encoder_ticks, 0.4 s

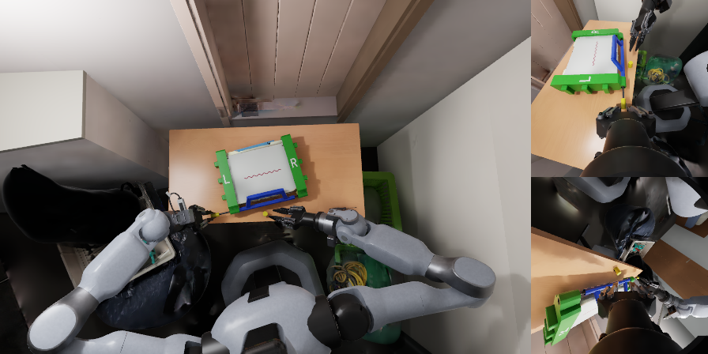R joints -135 6 65 132 -89 10 9, 318 -116 71, 42 77 -49, -52 64 56, 33. L joints 123 39 -69 -111 -59 15 36, 381 94 50, -4 -51 -86, -100 8 0, 14. Camera 284 -81 1363, 13 -4 -99, -31 -95 0
512,2114,2789,3548,1036,2164,2145,33,3445,2486,1262,783,1382,2219,2455,14

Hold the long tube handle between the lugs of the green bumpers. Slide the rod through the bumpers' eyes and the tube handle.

533,2074,2834,3594,784,2220,2113,34,3445,2486,1262,783,1382,2219,2455,0
